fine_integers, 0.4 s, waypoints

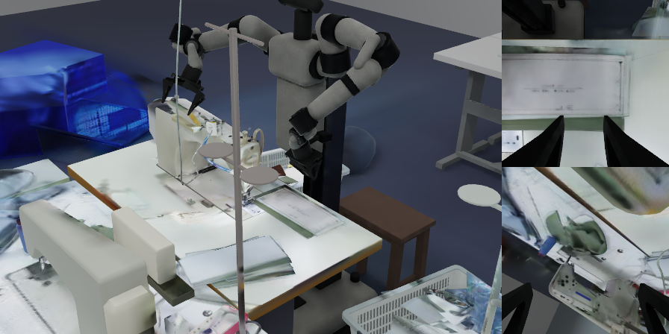R 395 -136 329, 56 2 -82, -53 78 -34, 89. L 166 250 167, -38 -1 -93, -1 100 -1, 33. Camera 1355 1468 1085, -55 -70 -47, -79 62 0
39497,-13630,32905,-8589,24087,-2331,8919,16630,25026,16703,70,-27558,95,3312

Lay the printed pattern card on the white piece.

done
